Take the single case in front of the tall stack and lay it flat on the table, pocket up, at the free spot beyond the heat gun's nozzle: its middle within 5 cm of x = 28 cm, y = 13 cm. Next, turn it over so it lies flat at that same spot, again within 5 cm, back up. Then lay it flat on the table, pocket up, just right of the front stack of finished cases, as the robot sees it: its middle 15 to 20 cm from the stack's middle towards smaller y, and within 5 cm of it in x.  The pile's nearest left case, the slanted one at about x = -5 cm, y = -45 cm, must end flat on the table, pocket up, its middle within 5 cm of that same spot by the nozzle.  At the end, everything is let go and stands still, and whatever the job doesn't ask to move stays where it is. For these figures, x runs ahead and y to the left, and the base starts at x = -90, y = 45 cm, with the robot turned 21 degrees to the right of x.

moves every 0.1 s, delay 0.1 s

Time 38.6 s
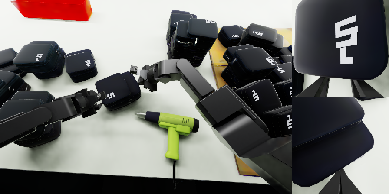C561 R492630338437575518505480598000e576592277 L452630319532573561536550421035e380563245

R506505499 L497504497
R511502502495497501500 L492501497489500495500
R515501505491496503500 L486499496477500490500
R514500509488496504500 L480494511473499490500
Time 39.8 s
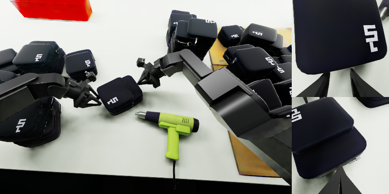C561 R492628338425565490492506600000e573583288 L451630315561579505539475411035e383559257

R511506503500501497500 L489503506500498503500
R511506503500502497500 L490502505
R509504503 L492502503
R507502502 L496500502
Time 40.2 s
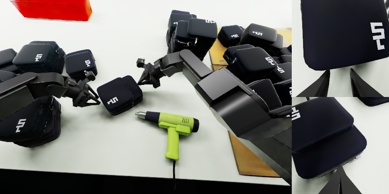C561 R493629338426566491493506600000e573583288 L449631317560580506541476412035e383558258

R506502501 L497500500
R504501501 L498499501
R502500500
hold
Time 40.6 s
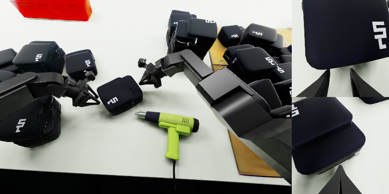C561 R494630338426567491493506600000e574582288 L449631317559580506541476412035e383558258

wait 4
R495500497499492500500 L510501491500493500500
R491502495499485500500 L520502483500485500500
R489501500500490498500 L526498475499494498500
R482495498500496499500 L522495483498502497500
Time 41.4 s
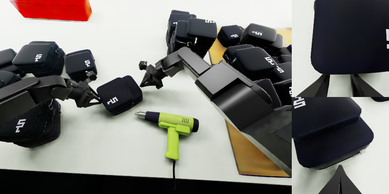C561 R495631338428567483483506598000e573578292 L451633316555582515554478419035e382559255

R483498491 L511493502
R486500491 L510493506
R489498493e498497502 L510493505
R488495496e498496503 L510494503501501497500
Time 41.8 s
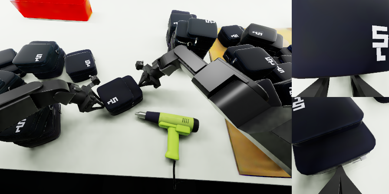C561 R492631337428568482482507598000e571576294 L454633313555583513553477419035e382560254

R495499496 L509493503501500497500
R495497497 L508494503
R494496498 L509494503501500497500
R493496498 L509494502501500497500
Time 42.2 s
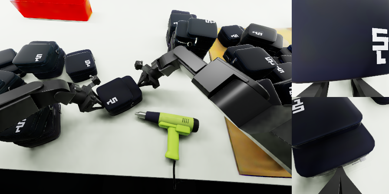C561 R492631336428567482482507598000e571576294 L454633313555583513553477418035e382561254

R494497498 L508494502
R494497497 L507495503
R494497497 L506495502
R494497497 L506496501
R494497497 L505497501
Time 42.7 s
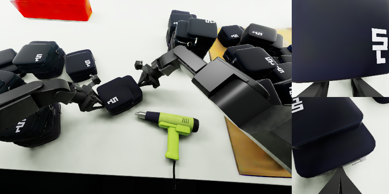C561 R492632337429568482482507598000e571576294 L454633314556582513553477419035e383561254

R494497497 L505497500
R494497497 L505497500
R494497497 L505497500
R494497497 L505497500
R494497497 L505497500
R494497497 L505497500
R494497497 L505497500
R494497497 L505497500
R492494496 L507494501
R490491495 L509491502
R488483495504500505500 L508484503506502502500
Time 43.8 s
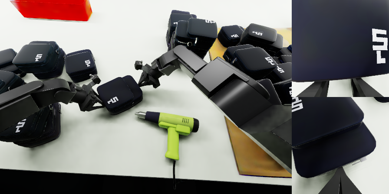C561 R492632337431570482482507598000e571576294 L454633314556582513554476419035e382561254

R487476495507500508500 L507476505513503506500
R488471492510499512500e519510487 L507468504518504508500
R487471492512499512500e519509487 L506465502520505508500
R489478488514497511500 L508471499521506509500
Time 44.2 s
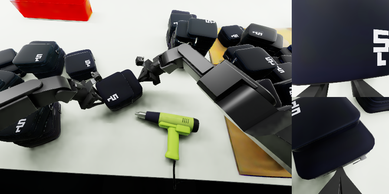C561 R492624340425566494487494599000e576578291 L454627317546585526555496417035e381559253

R488483487515498511500 L508477497522505510500
R490486486515498511500 L509480496523506510500
R490486486516498511500 L509480495524507511500
R490487486516498511500 L509483494523506511500
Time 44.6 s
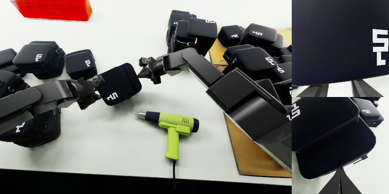C561 R492619341417555510492470595000e584582285 L452620321530579553549535420035e380559249

R490490485517497511500 L510489491523507511500
R490496484516497509500 L510494491522507511500
R491498485515498509500 L510499490521506510500
R493499487515499509500 L512503491521506510500
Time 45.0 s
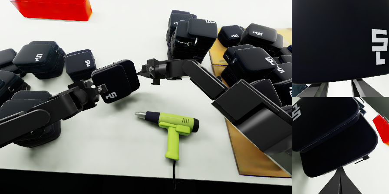C561 R491615342411539524499445584000e588586279 L451615324518559579534571439035e380561246

R494503487514499508500 L512508492519506509500
R492506486512498507500 L509514493516505508500
R491507486511498506500 L506516495515504508500
R491509487509498505500 L507518494513504507500
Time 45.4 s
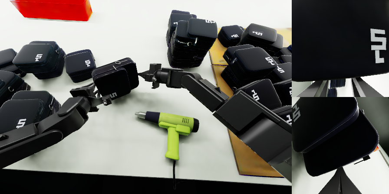C561 R491615343409523534508428569000e590589274 L451614325515533593519592464035e383568244

R492512488507498505500 L507519493510503506500
R493513484503498503500 L509518487504503504500
R494513481 L510518482499502502500
R495508480 L511514479499503501500
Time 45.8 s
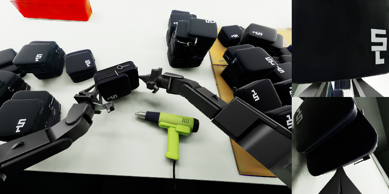C561 R492619341408515536511422562000e590592271 L451618325514521597512597477035e386573243

R498505481 L513512480498503500500
R503500487 L507508482498503500500
R507497493 L500505483499503500500
R510495500494498497500 L494503484490503496500
